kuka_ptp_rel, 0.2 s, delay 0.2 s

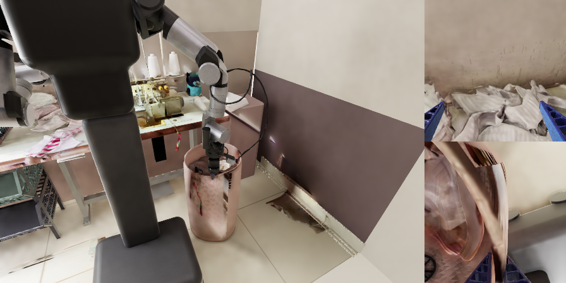R joints 20 -47 53 -60 54 4 135, -91 -412 -202, 5 -6 -100, -93 37 -7, 12. L joints 11 10 0 -133 17 40 95, 442 215 229, 95 -15 -27, -15 -99 2, 103. Camera -855 -107 520, 79 -31 -52, -36 -93 0

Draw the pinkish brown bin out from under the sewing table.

R: PTP_REL {A1 1.63, A2 1.20, A3 -2.38, A4 0.20, A5 1.76, A6 -0.54, A7 -0.73}
R: GRIP(0.0)
